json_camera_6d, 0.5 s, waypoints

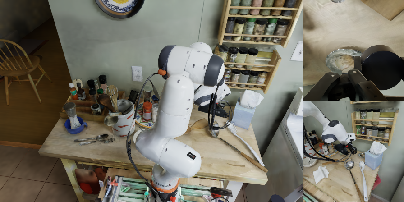R 364 47 1330, 17 43 89, -92 -27 30, 50. Camera 979, 0 -77 -64
{"arm": {"position": [0.364, 0.047, 1.330], "rotation": [-0.367, 0.864, -0.346, -0.915, -0.269, 0.300], "gripper": 0.050}}

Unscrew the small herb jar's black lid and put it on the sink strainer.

{"arm": {"position": [0.421, 0.051, 1.390], "rotation": [-0.581, 0.771, -0.261, -0.798, -0.476, 0.370], "gripper": 0.010}}
